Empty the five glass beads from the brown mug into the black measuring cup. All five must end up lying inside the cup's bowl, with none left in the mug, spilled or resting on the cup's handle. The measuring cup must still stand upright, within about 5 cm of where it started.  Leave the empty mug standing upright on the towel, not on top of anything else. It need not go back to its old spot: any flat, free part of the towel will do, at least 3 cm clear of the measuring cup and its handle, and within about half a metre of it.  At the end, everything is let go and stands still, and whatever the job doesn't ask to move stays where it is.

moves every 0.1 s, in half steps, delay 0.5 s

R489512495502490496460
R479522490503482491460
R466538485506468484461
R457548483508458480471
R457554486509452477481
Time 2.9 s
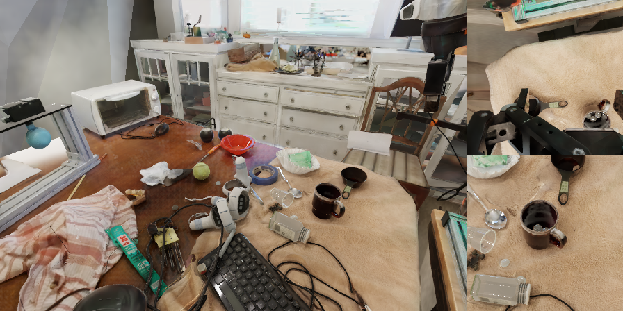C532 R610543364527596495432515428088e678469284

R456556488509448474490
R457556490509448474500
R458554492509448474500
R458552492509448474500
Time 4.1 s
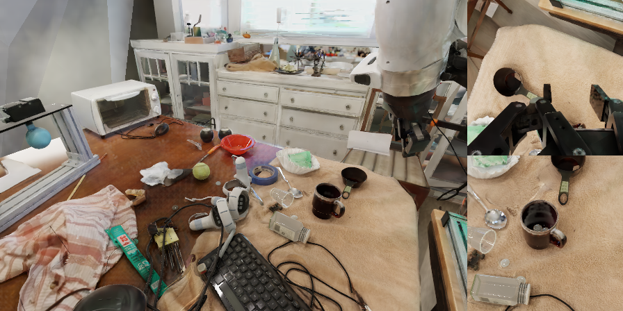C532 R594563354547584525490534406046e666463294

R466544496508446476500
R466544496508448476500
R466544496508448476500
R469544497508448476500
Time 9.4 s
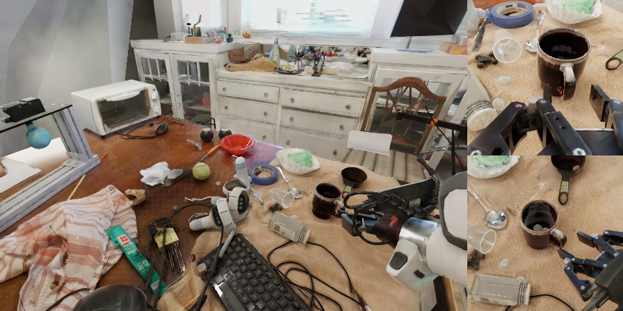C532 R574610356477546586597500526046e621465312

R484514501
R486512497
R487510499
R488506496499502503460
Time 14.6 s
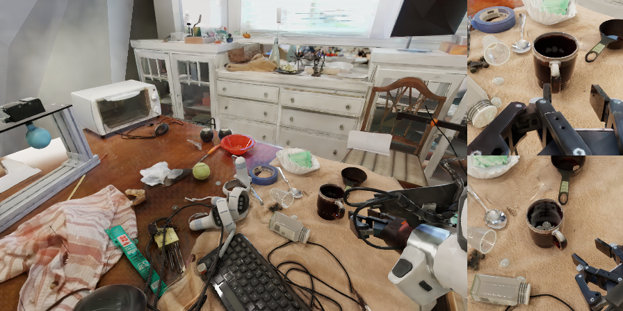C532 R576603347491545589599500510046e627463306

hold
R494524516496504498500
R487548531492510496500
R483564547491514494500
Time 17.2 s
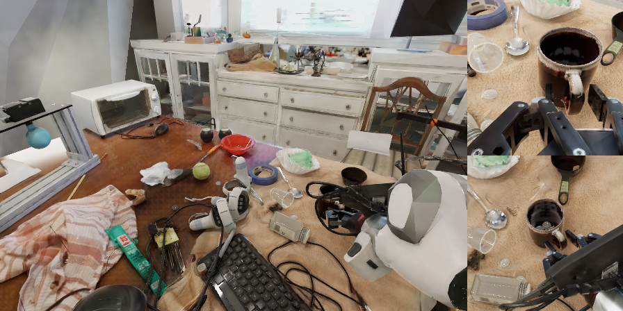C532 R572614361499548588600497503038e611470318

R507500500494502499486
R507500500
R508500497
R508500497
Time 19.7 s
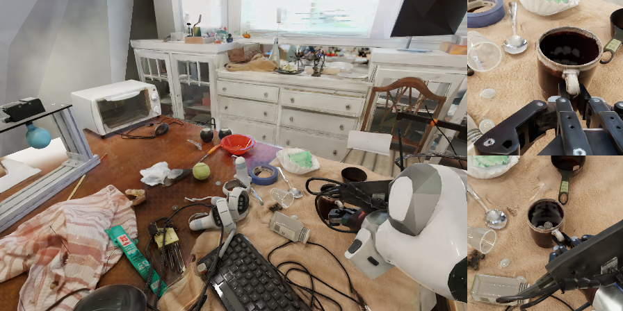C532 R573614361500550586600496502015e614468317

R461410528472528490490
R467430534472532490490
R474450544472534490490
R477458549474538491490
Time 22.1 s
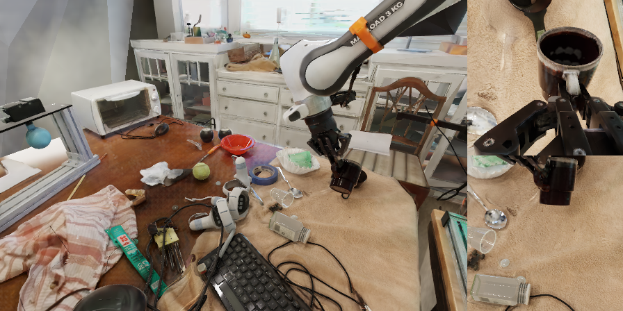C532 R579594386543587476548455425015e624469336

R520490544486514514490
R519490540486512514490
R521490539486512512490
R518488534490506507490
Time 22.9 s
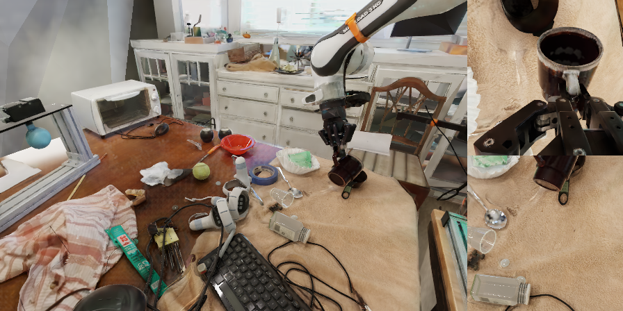C532 R587596400513585450533448421015e628473347

R523490530487502513490
R519490525491500508490
R513488523493498504490
R508486519
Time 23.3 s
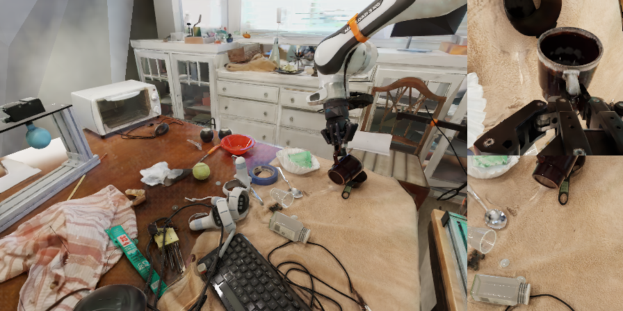C532 R588596402508584447533447422015e629474349

R506484516
R506484516
R506484516
R507488514
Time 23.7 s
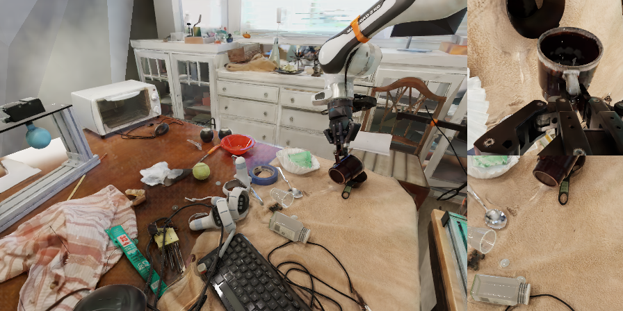C532 R590597404501582443534446423015e630475351

R508494512
R509500506
R508502502
R507502500
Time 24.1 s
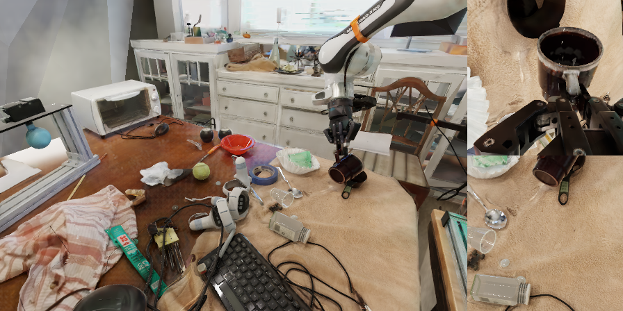C532 R590596404501582442535446424015e630475352

R504502499
R504500499
hold
hold
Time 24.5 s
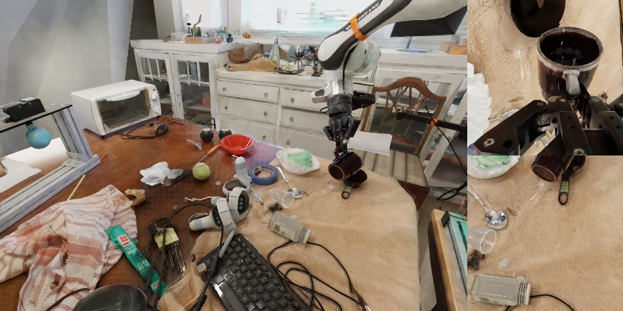C532 R590595406500581441536445424015e630476353

hold
hold
hold
R504498502495500511490
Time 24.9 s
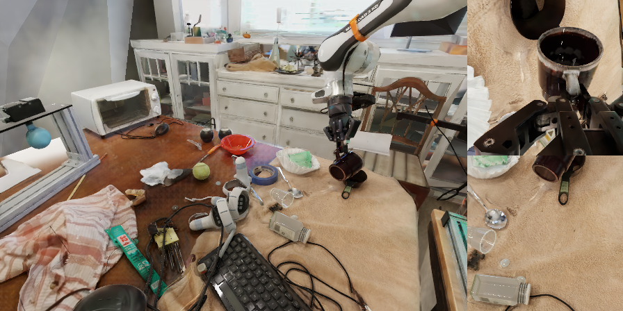C532 R591595406501581441536445425015e630476353

R511498505489500519490
R517498508481502532490
R519502514476504543490
R518510519472506548490
R516516523471506551490
R511520524470506552490
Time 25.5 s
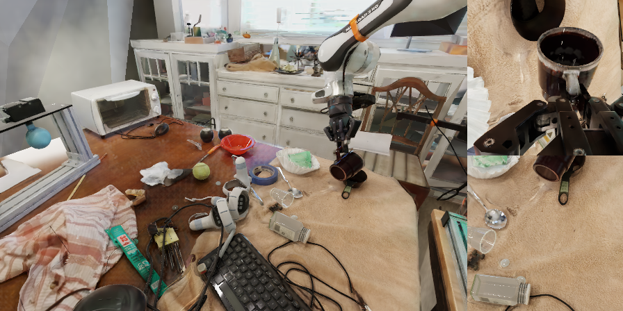C532 R592595406501581441537445426015e631476354

R509522525470506552490
R508522526470504552490
R506522527472504548490
R497516524478504539490
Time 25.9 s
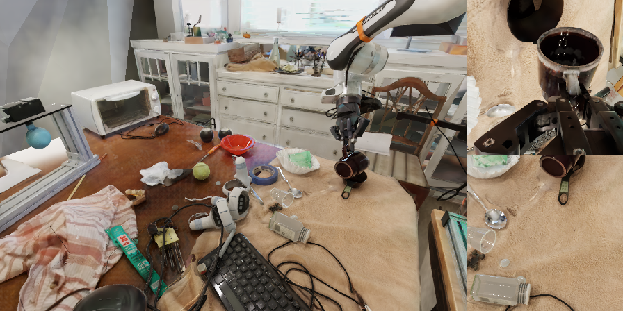C532 R597595407489573433547444432015e634479358

R494512523480506535490
R490506521482506534490
R492502520483506533490
R491500518488506525490
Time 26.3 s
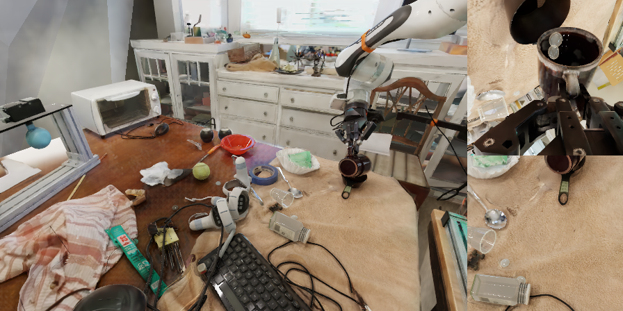C532 R602597408474558423559447440015e638487368

R493502519488506525490
R495502518486506526490
R491500516488506522490
R491502516488506522490
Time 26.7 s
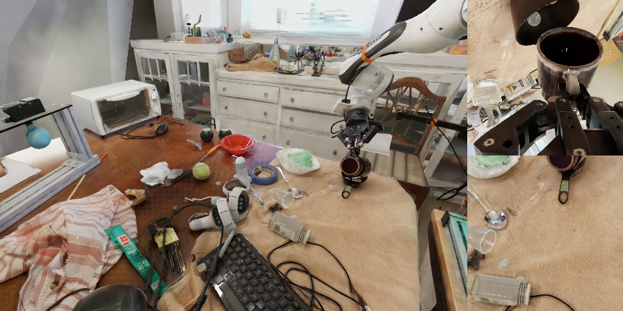C532 R604599410466546418567451444015e642496375

R490504514488506522490
R486502512491506518490
R485500510493506514490
R485498510495506511490
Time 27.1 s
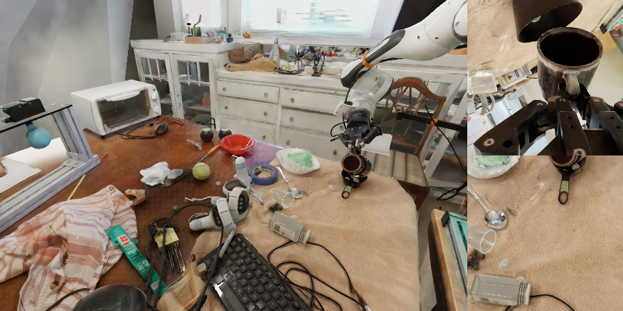C532 R606600412463539416571454447015e644501379

R484496508497506509490
R484496508497506507490
R489498505497506507490
R494500502498504504490
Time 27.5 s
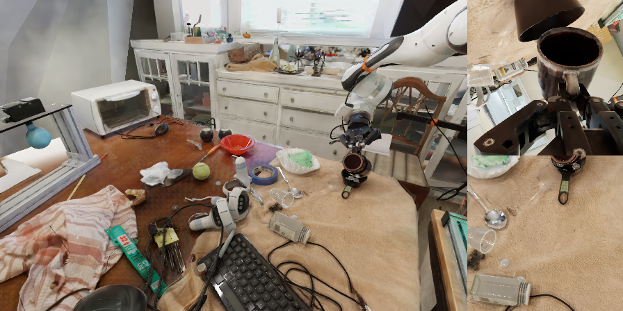C532 R607600412461533414574456449015e646506381

hold
hold
hold
hold
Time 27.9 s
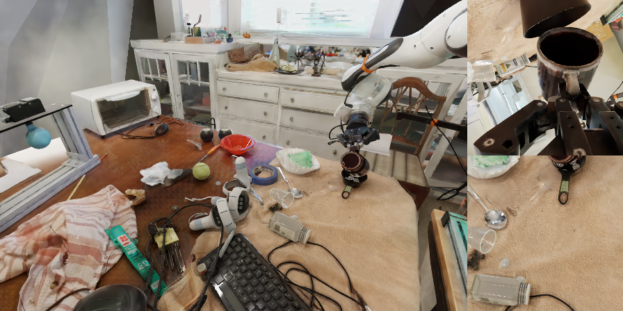C532 R605600414458531415575458448015e647508382

hold
hold
hold
hold
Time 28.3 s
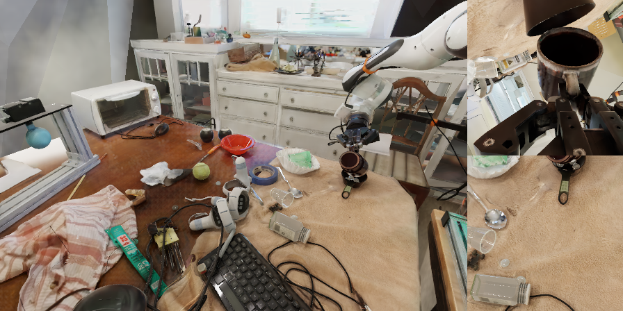C532 R605600414457530415575459448015e647508382

R494496494505500489490
R487492492513500479490
R478488486520496465490
R473482477528494455490
R473476463532488447490
R477474455535486445490
R481476443538484446490
R485480435539482447490
R489488423539480450490
R492496416540480452490
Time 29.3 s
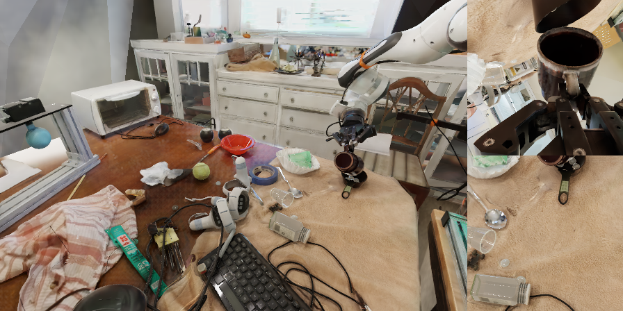C532 R599599414463542417569453445015e642501378

R494502408541478453490
R496506404542478455490
R497500401543476459490
R498496400545476463490
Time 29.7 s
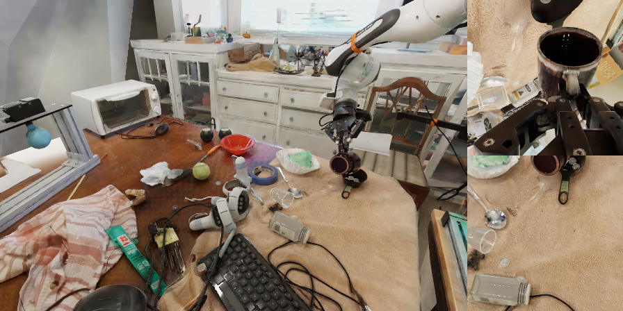C532 R592595408483561423563446444015e634488367

R506494426537482473490
R509490427537482476490
R512488427539480476490
R513490441534484479490
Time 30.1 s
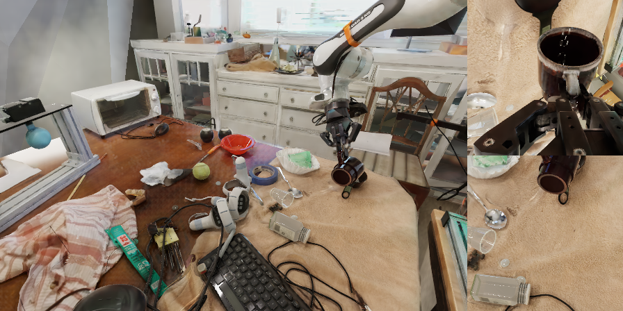C532 R587596395506574433558443442015e629478354

R508490432537480480490
R504490427542478479490
R508492440538480482490
R506490433541478482490
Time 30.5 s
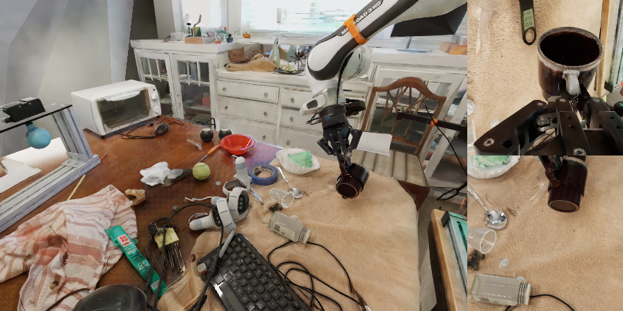C532 R584595383523580445556443440015e627471343

R507490431542478484490
R508492444539480486490
R507494438542478487490
R507496435544476487490
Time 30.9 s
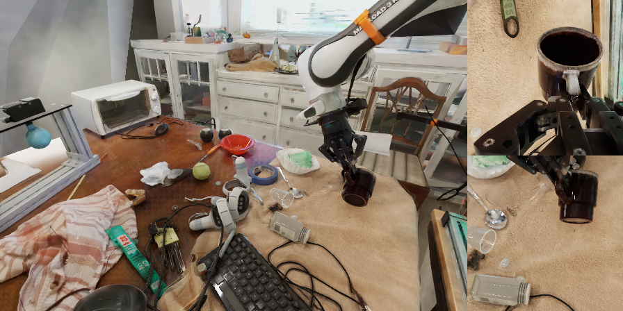C532 R582593371536583458556445438015e628467333

R507496450539480491490
R507498442542478491490
R505498439545476492490
R504498456540480495490
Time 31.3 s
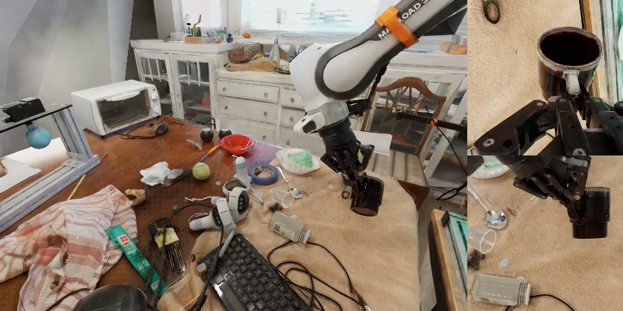C532 R581592361547584472556447436015e629464326

R503500450544476494490
R502502446549476494490
R504500463538480496490
R504502456543478496490
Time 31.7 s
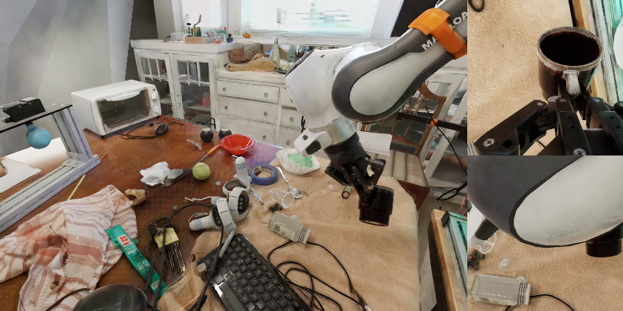C532 R580592349556582489558452434015e630463319

R504502456546478493490
R504510452552476492490
R499520445557476491490
R497534449558478490490
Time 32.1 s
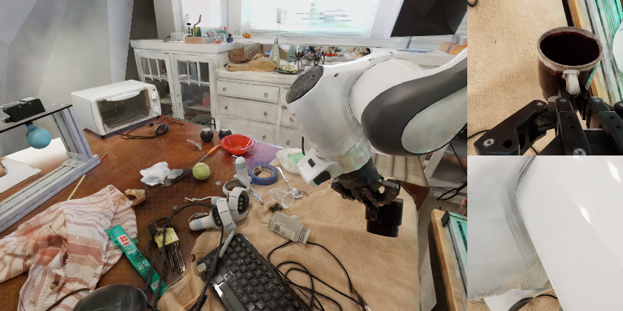C532 R580593339561579509562460432015e629462314

R493546457558480490490
R486558468555484492490
R479568476550488493490
R479558487537492494490
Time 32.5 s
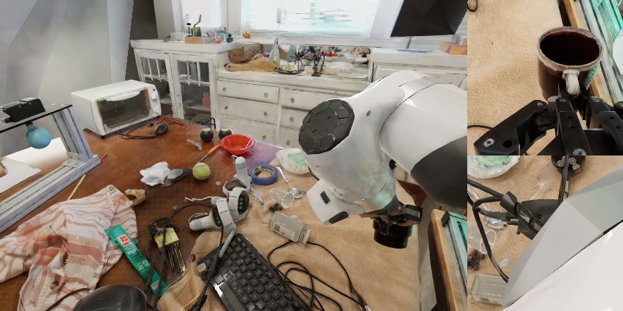C532 R581593328562571534567473431015e625463311

R479556497529494497490
R480548506523496499490
R480540513522496500490
R482530512517494501490
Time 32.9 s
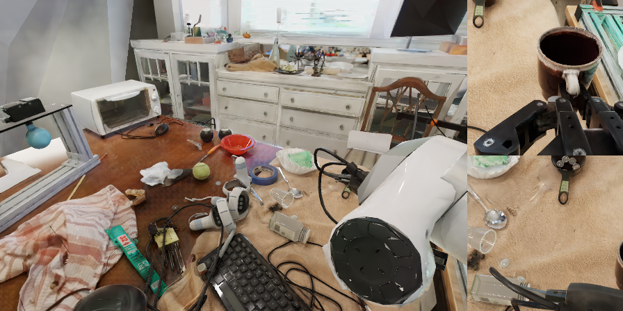C532 R583598321562557554572487431015e614468311

R483526511513494501490
R484522508509494503490
R487520509509494503490
R487516509508492504490
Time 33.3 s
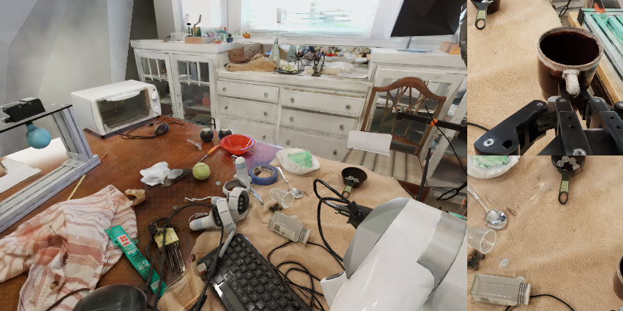C532 R582606319564547561572493431015e600476314

R488518511507492503490
R488518511507492503490
R488516511505492504490
R487512509505492504490
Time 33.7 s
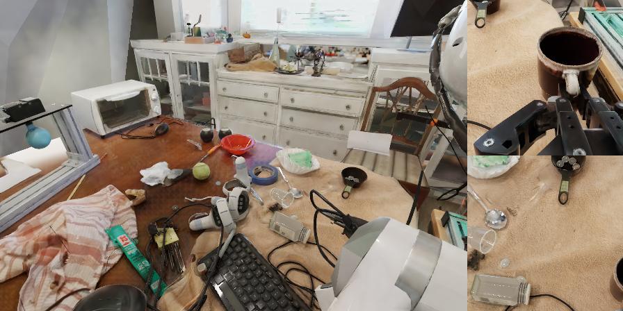C532 R582610319565544562571495430015e595481314

R487510509505492504490
R487506509506492506490
R487504509506492506490
R489504509506492506490
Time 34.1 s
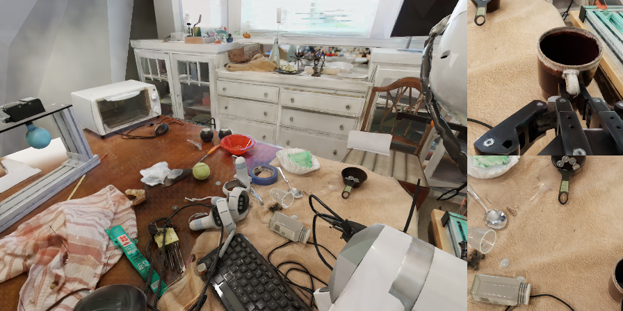C532 R582613319565543563571495430015e593483315

R489504509505492504490
R492504506503494505490
R495504503
R497502502
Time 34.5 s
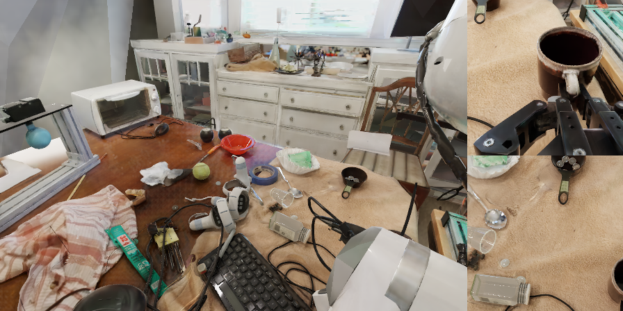C532 R582613319565543563571495430015e592483315

hold
hold
hold
hold
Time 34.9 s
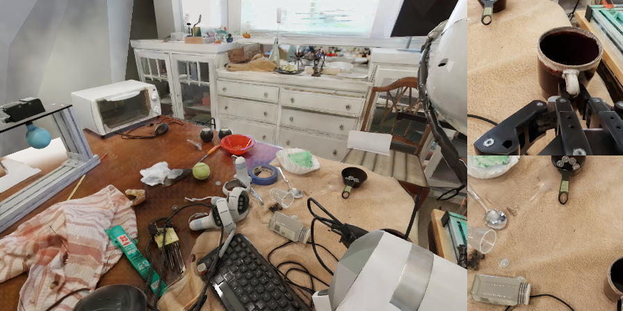C532 R580613320562542566573498432015e592484314

hold
R503500501499500498540
R502498499499500498540
R502498499499500498540
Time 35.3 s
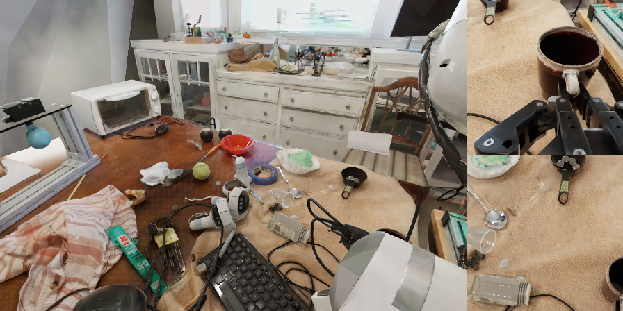C532 R580614321562543566574499432015e592484314

R501498497499500498540
R488486486499500498540
R478474474499500498540
R466438463497500502535
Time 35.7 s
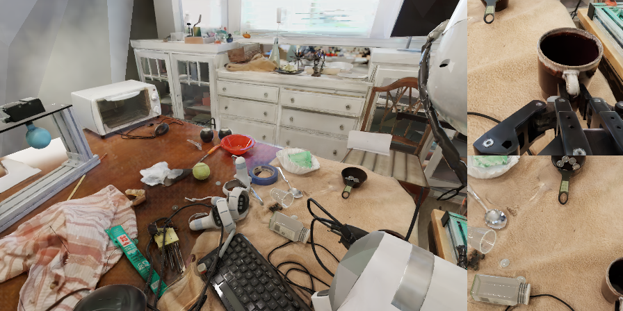C532 R580614320562543566574499432021e592484314

R460402455492500506526
R471366460483502511517
R484340472478502517508
R508328497472502523500
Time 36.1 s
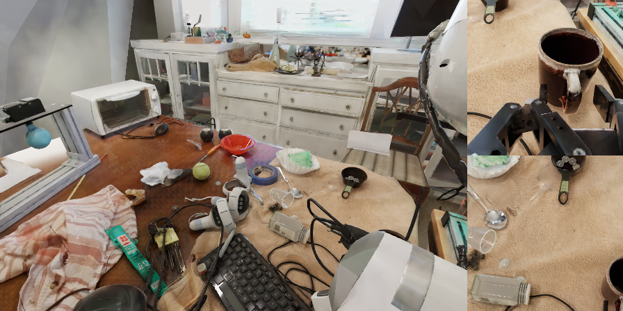C532 R579614320561543566574499432058e592483313

R533326521469502526500
R558338543470500527500
R571352556470498530500
R580366562472498531500
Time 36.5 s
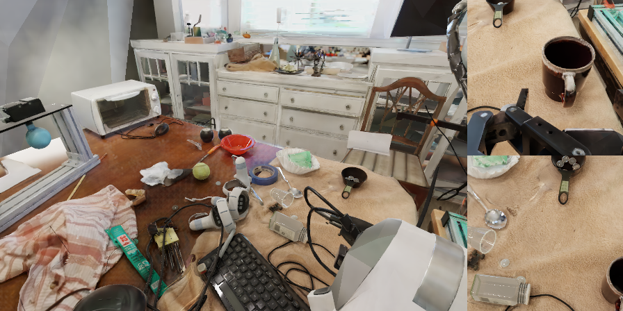C532 R573603315559548565574500433088e599477311

R581374564472498531500
R561418544478498524500
R537458519483498518500
R518494498489496509500
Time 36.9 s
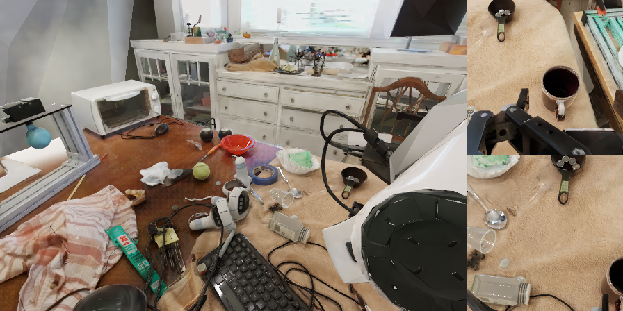C532 R575578318555561557573498432088e628463304

R504512488491496504500
R498518487491498501500
R494516487491500501500
R493508490493500500500
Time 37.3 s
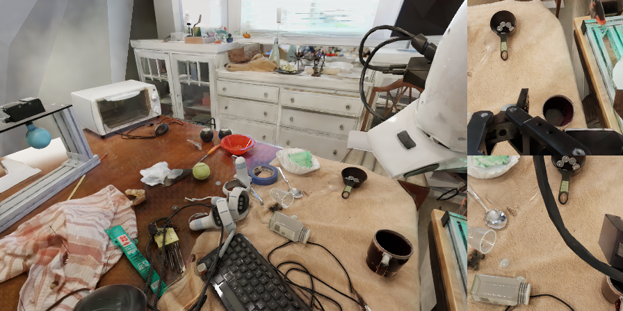C532 R584559327547572551573501431088e661462293

R496504493
R495500496
R496500498
hold
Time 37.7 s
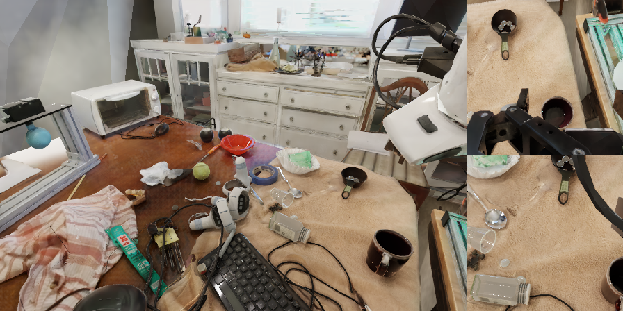C532 R587559328544575550574502432088e669464291

R496498501
R496496501
R496496501
R498496501
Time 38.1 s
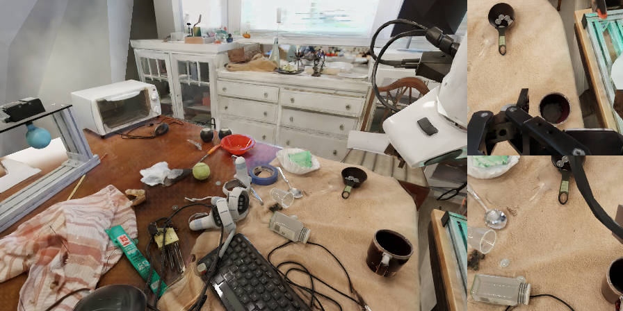C532 R586560327543576548574501433088e668464291

hold
hold
hold
hold
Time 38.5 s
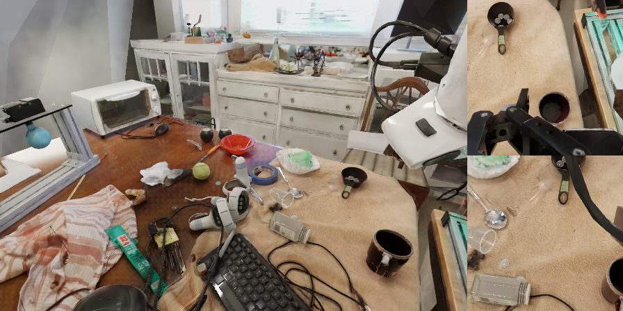C532 R586560326544576548574500433088e668463291

hold
hold
hold
hold
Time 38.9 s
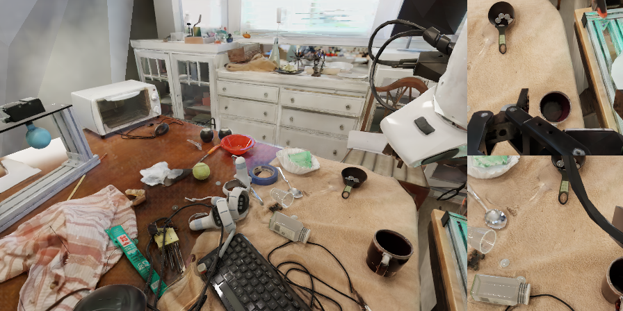C532 R586560327543576548574500432088e668463291

hold
hold
hold
hold
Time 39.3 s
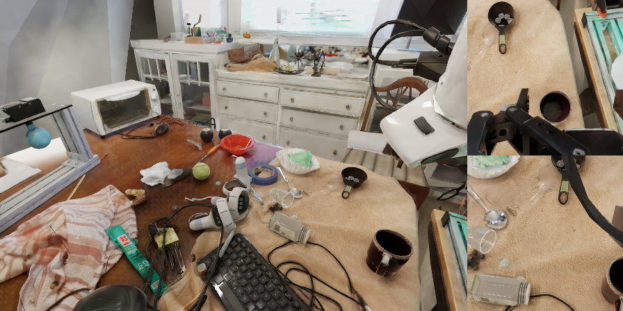C532 R586560327544576548574500432088e668463291

hold
hold
hold
hold
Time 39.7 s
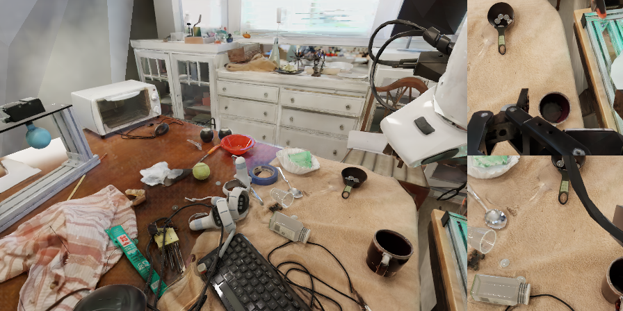C532 R586560327544576548574500432088e668463291

done
